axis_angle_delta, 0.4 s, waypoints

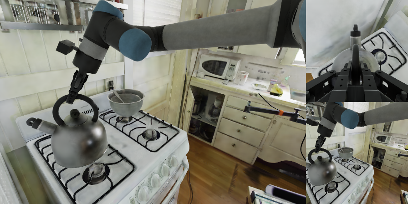R 797 52 308, 38 31 -87, 62 -79 -1, 14. Camera 386 372 519, 32 -84 -43, -92 -38 5

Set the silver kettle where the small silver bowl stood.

position: -5.9 0.6 -1.4; rotation: 0.03 -0.04 1.00 8.2; gripper: 0.0
